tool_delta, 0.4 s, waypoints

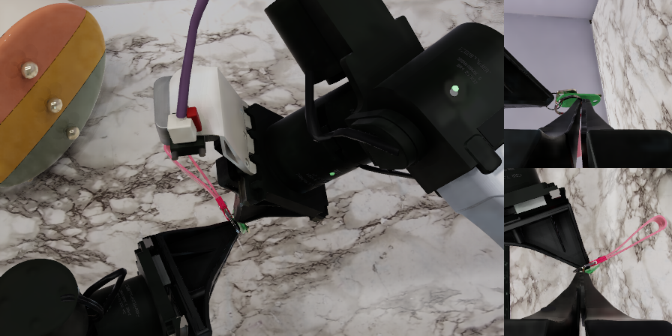R -19 489 165, -74 66 -14, -11 9 99, 2. L -32 533 148, 90 21 39, -11 96 -25, 4. Camera 754, -2 92 38, 100 2 0

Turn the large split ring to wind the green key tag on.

R500500500500500500498 L500504501498494516496
